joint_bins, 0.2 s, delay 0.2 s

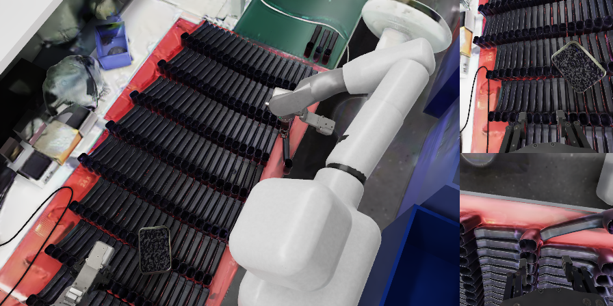R joints 74 100 -109 -122 -74 -57 41, 197 -463 109, -1 -24 -97, -17 96 -23, 49. L joints -80 70 86 -107 -34 21 -52, 431 175 257, 23 -57 -79, -97 -4 -26, 42. Camera 53 208 1379, 19 -36 -91, -89 -46 0

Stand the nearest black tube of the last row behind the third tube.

122 111 123 119 140 124 148 177 128 128 128 128 128 128 128 148
